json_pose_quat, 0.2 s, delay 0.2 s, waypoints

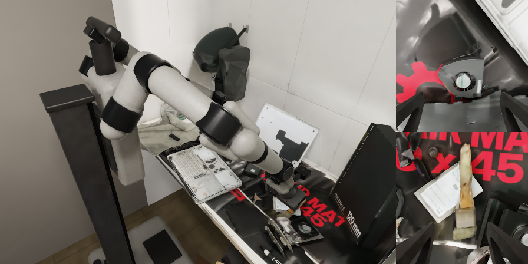R 412 -453 96, 46 3 -89, 5 -100 -1, 56. L 501 -22 62, -1 0 -100, -62 78 1, 81. Camera -199 -740 802, 48 67 -56, 81 -58 0
{"right": {"position": [0.412, -0.453, 0.096], "rotation": [0.010, -0.971, -0.024, -0.237], "gripper": 0.056}, "left": {"position": [0.501, -0.022, 0.062], "rotation": [0.004, 0.329, -0.944, -0.002], "gripper": 0.081}}

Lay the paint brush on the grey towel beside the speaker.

{"right": {"position": [0.414, -0.454, 0.082], "rotation": [0.015, -0.971, -0.023, -0.236]}, "left": {"position": [0.501, -0.023, 0.061], "rotation": [0.001, 0.329, -0.944, 0.001], "gripper": 0.082}}
